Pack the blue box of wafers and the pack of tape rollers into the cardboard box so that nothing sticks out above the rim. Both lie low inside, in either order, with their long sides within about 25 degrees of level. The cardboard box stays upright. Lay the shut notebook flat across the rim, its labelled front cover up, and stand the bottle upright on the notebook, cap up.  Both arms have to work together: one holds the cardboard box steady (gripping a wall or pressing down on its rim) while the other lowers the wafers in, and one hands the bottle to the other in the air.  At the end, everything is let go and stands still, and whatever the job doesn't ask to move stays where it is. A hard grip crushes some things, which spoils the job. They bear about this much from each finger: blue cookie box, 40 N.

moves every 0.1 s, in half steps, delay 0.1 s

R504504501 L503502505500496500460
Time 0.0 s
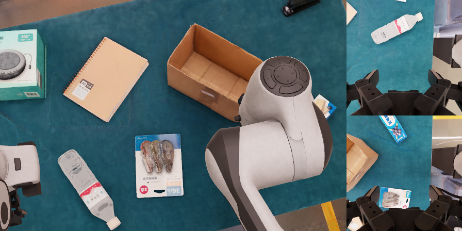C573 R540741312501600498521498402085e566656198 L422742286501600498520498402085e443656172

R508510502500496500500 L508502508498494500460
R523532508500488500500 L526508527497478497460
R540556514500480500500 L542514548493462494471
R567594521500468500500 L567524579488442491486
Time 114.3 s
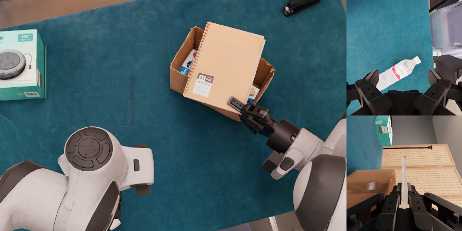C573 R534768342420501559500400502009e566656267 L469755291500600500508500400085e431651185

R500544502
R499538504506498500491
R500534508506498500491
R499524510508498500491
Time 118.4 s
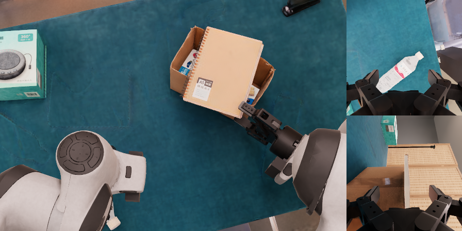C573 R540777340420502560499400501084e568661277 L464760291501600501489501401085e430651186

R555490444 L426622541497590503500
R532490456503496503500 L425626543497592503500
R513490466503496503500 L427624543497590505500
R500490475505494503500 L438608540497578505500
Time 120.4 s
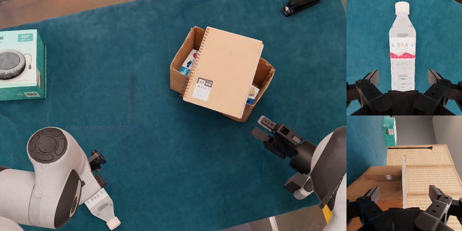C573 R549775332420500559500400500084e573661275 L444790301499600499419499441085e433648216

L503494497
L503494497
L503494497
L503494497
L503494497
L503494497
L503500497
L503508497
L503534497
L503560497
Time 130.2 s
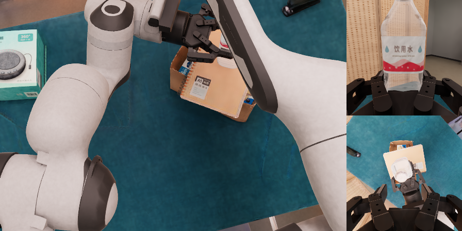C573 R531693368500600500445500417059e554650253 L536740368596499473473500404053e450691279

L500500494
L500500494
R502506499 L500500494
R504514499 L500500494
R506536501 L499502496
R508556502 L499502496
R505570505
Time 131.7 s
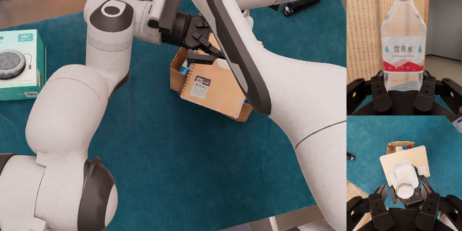C573 R533710368501600498444498417059e555650252 L536739367596500473473500404053e450690278

R499504504
R499506506
R497506503
R498504501
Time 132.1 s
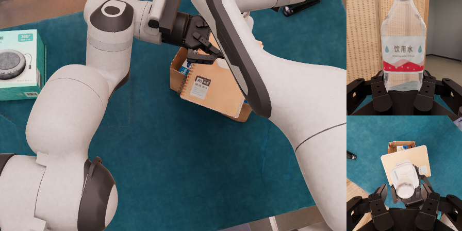C573 R533710369501600499444500417059e555650251 L536739367596500473473500404053e450690278

hold
hold
hold
hold
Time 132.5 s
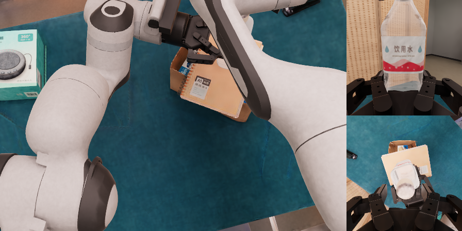C573 R533711369501600500445500417059e555650251 L536739367596500473473500404053e450690278

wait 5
R498500500500500502460
R498500500500500500460
R498500500500500500460
R498500500500500500460
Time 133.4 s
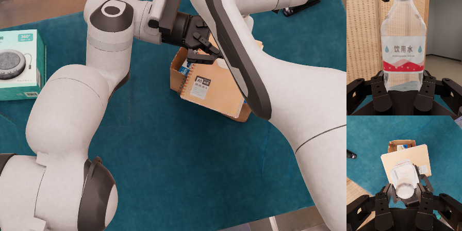C573 R533711369500600500445500417036e555650251 L536740367596500473473500404053e450690278

R500500500500500500471
R500500500500500500472
R500500500500500500472
hold
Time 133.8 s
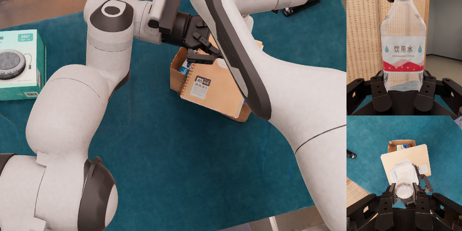C573 R533711369500600500445500417028e555650251 L536740367596500473473500404054e450690278

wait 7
L500500500500500500531
L500500500500500500531
L500500500500500500531
L500500500500500500525
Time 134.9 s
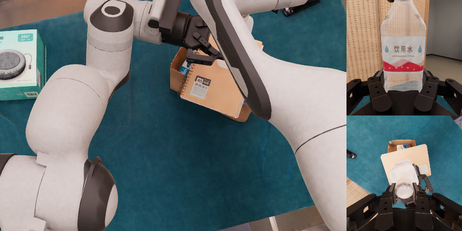C573 R533711369500600500445500417028e555650251 L536740367596500473473500404066e450690278

L498500500500500500513
hold
hold
hold
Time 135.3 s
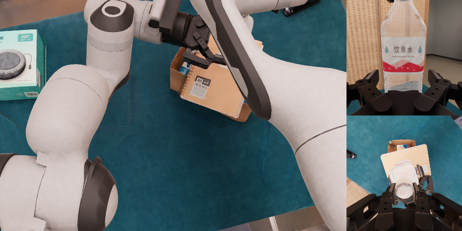C573 R533711369500600500445500417028e555650251 L536739367596500473473500404085e450690278

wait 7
R500502500 L491500502
R500504500 L486500505
R498512500 L463500509
R496522499 L443500514
R494534499 L422500522
R492542498 L409500526
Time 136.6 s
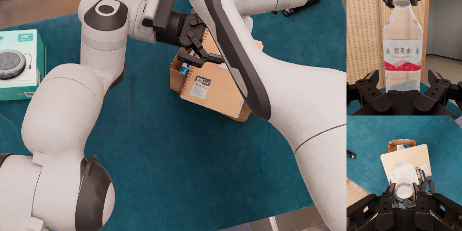C573 R533712369500600500445500417028e555650251 L531739368596500474474500404085e448690278

R490542498 L410500529
R491540496 L418502529
R493532496 L445504523
R494526499 L466508518
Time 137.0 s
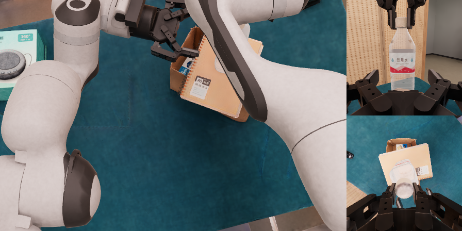C573 R532718369500600500445500417028e554650251 L517738371597501475475501403085e442690279

R496520499 L489510512
R496516499 L500510508
R496512499 L504508507
R496508499 L504506507
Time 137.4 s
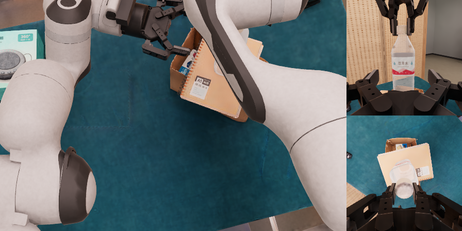C573 R532721368500600500445500416028e554650251 L513739372597500475475501403085e441692280

R496506499 L504506507
R496506499 L505506505
R496506499 L503504505
R496506499 L503502503
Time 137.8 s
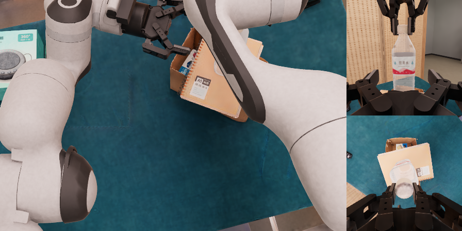C573 R532721369500600500445500416028e554650251 L514739373596500474474500404085e441693281

R497506497
R497506497
R499506498
R499506498
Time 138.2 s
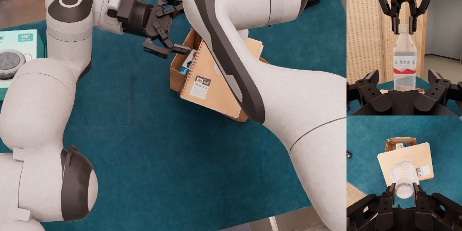C573 R532721369500600500445500416028e554650250 L514740373596500473473500404085e441694281

R499506498
R498506500
R500506500
R500506500
R500506500
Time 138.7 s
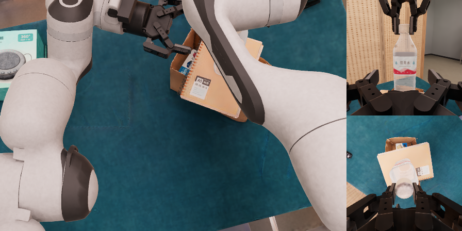C573 R531721368500600501445500417028e554650250 L514740373596500473473500404085e441694281

R500506500
R500506500
R500506500498498500540
R500506500498498500540
R500506500498498500540
R500502502500498500534
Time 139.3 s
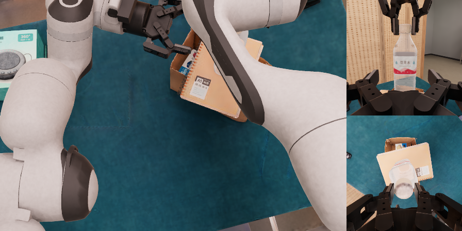C573 R531723368500600500445500417042e554650250 L514740373596500473473500404085e441694281

R500490508502498500521
R499484510502498500509
R500484508
R500486506
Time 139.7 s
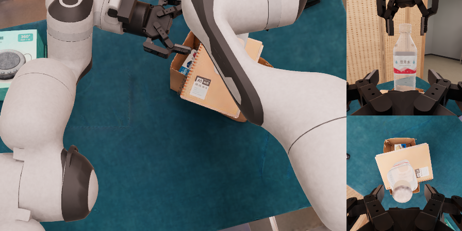C573 R531724368500600500445500417070e554650250 L514740373596500473473500404085e441694281

R501490504
R501494502
hold
hold
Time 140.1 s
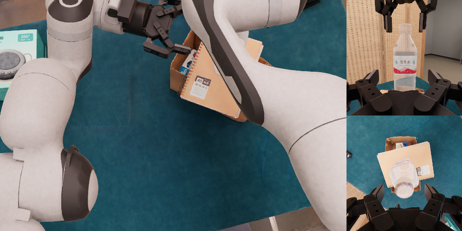C573 R531722369500600501445501417070e554650250 L514739373596500473473500404085e441694281

R503502497
hold
hold
hold
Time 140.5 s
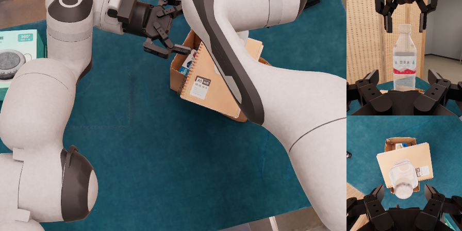C573 R531722368500600500445500416070e554650250 L514739373596500473473500404085e441694281

hold
R501492502
R502484500
R502458500
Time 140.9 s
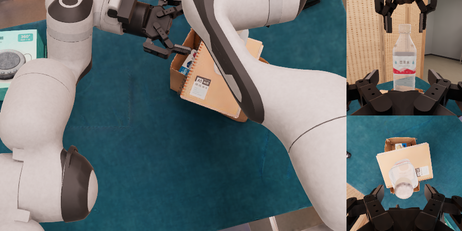C573 R531722368500600500446500416070e554650251 L514739373596500473473500404085e441694281

R502434500
R502418500
R502408500
R502426500
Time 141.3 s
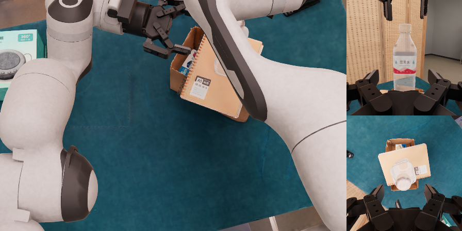C573 R531713368500600499446499416070e554650251 L514739373596500473473500404085e441694281

R501448502
R501474502
R503492503
hold
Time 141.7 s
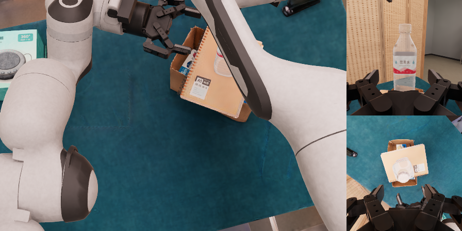C573 R531704368500600500446500416070e554650251 L514739373596500473473500404085e441694281

R503502503
hold
hold
hold
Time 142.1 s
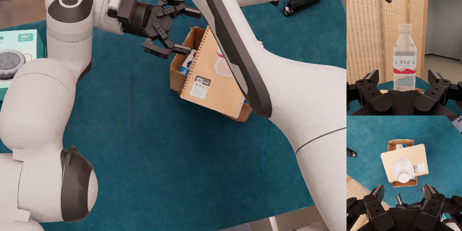C573 R531705368500600500446499416070e554650251 L514739373596500473473500404085e441694281

hold
hold
hold
hold
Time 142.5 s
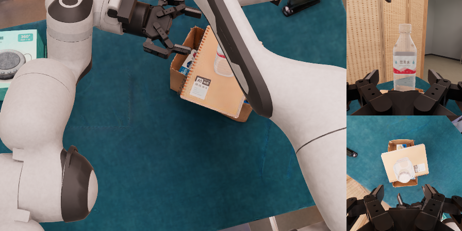C573 R531705369500600500445499416070e554650251 L514739373596500473473500404085e441694281

hold
hold
hold
hold
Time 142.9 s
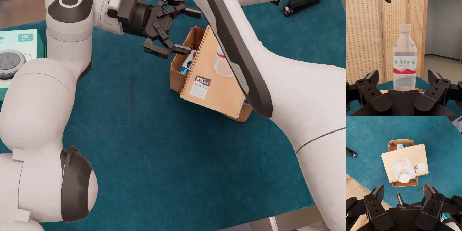C573 R531705369500600500445499416070e554650251 L514739373596500473473500404085e441694281

hold
hold
hold
hold
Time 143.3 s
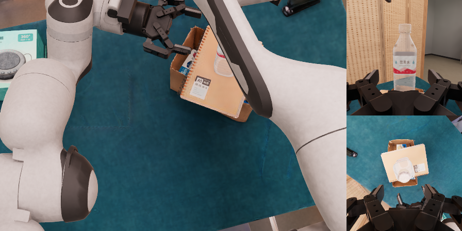C573 R531705369500600500446499416070e554650251 L514739373596500473473500404085e441694281

hold
hold
hold
hold
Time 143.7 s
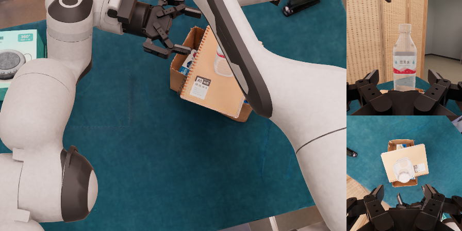C573 R531705369500600500446499416070e554650251 L514739373596500473473500404085e441694281

done
